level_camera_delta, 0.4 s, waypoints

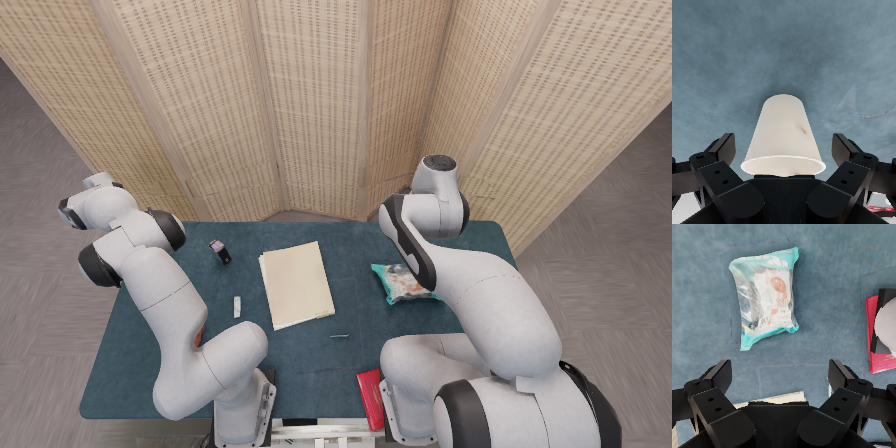R 224 836 499, 0 100 -3, 5 -3 -100, 85. L -664 1081 586, 34 80 -49, 83 0 56, 85. Camera 1159, 1 82 57, 100 -1 0

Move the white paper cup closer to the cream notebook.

L518544472500500500500
